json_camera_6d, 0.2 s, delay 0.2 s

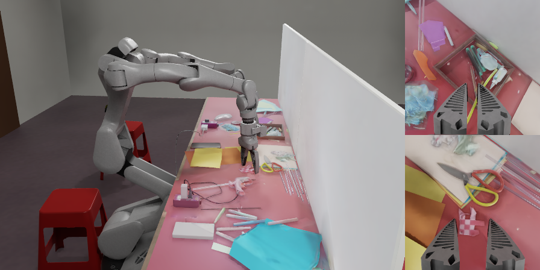R 231 157 1871, 8 92 39, 51 30 -81, 93. L 323 -51 2351, 37 84 41, 56 15 -81, 29. Camera 810, 0 -94 -34
{"right": {"position": [0.231, 0.157, 1.871], "rotation": [0.859, -0.259, 0.442, 0.506, 0.299, -0.809], "gripper": 0.093}, "left": {"position": [0.323, -0.051, 2.351], "rotation": [0.742, -0.526, 0.415, 0.562, 0.150, -0.814], "gripper": 0.029}}

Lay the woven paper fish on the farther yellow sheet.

{"right": {"position": [0.231, 0.160, 1.874], "rotation": [0.858, -0.258, 0.445, 0.508, 0.299, -0.808], "gripper": 0.093}, "left": {"position": [0.323, -0.051, 2.351], "rotation": [0.743, -0.526, 0.414, 0.560, 0.152, -0.814], "gripper": 0.029}}
